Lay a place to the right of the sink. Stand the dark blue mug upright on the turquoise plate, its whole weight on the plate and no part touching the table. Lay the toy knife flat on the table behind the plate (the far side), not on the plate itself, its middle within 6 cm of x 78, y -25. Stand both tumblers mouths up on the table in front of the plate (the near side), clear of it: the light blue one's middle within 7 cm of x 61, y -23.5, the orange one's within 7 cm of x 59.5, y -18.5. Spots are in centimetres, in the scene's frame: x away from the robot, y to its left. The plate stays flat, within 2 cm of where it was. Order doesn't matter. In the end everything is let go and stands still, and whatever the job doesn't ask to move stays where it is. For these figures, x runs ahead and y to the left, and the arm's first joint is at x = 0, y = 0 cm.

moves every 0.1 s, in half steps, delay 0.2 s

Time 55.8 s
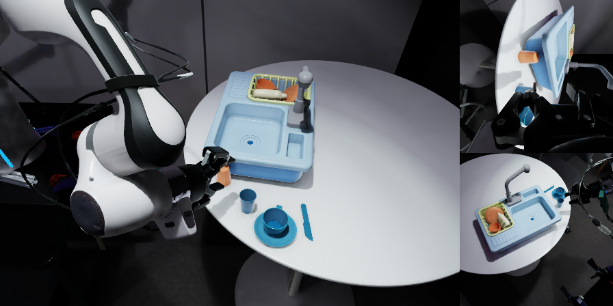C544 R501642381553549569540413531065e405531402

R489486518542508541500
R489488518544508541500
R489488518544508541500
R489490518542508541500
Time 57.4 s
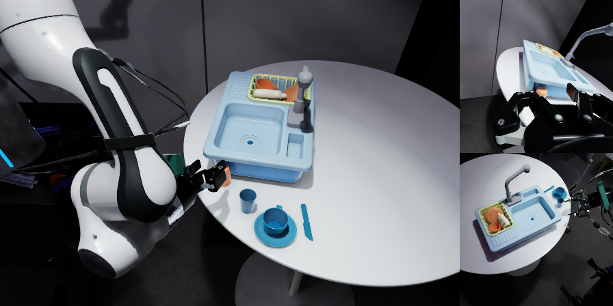C544 R492645390547522586587470461065e410541394

R507508507541510535500
R509510506533506527500
R511508504524504518500
R513506502518502511500
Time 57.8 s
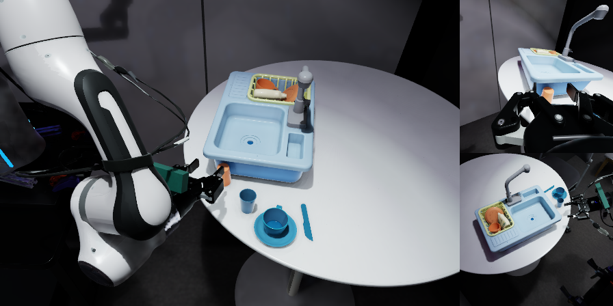C544 R491648391549515586587491451065e412545392

R513502502516500509500
R513496502514500508500
R513496502511498506500
R511498502509498505500
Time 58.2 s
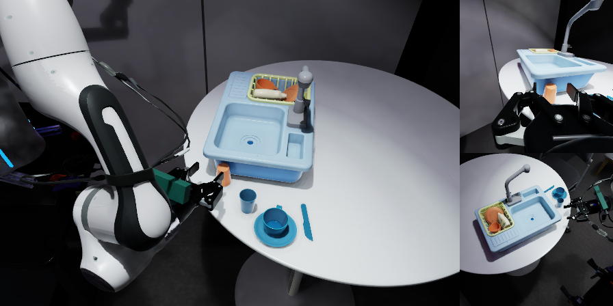C544 R491652391550513586586497450065e413548391

R511496502509498503500
R511492502509498503500
R511486502509500503500
R511484502509500503500
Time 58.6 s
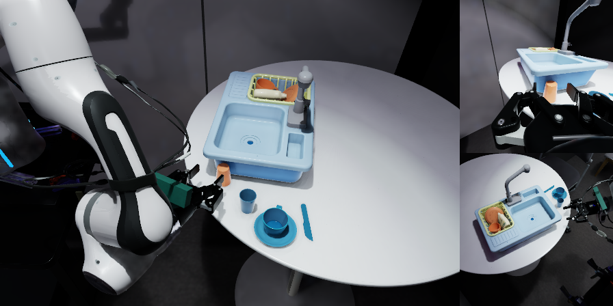C544 R491654391550513586587498450065e414549390

R511482502509498503500
R511482502507498503500
R508486501507498503500
R506492501
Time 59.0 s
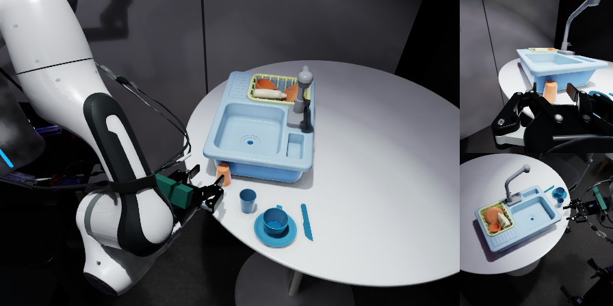C544 R492653391550511586587499450065e414550390

R502496500
hold
hold
hold
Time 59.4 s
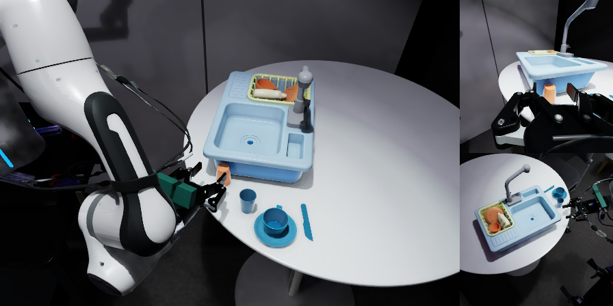C544 R493652391549510587587501451065e414550390

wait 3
R503504506
R506508509
R513520518
R520532523
R525542528
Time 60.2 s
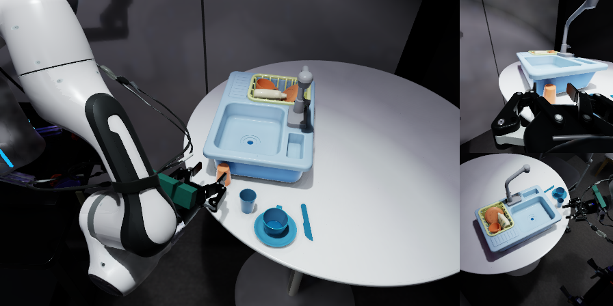C544 R493652392549509587587501451065e414551389

R525548528
R525550526494502499500
R520540519492502499500
R517536515490502500500
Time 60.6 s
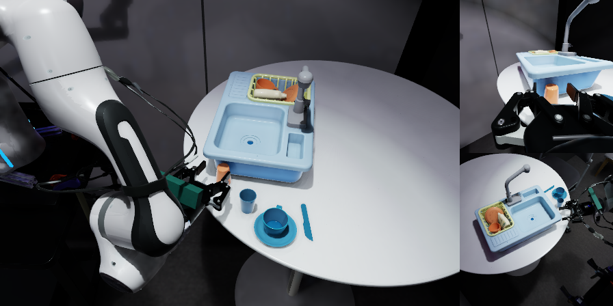C544 R496656396548507587587503451065e416554390

R516532511490502500500
R514530512489502498500
R514530512489502498500
R512530512489502498500
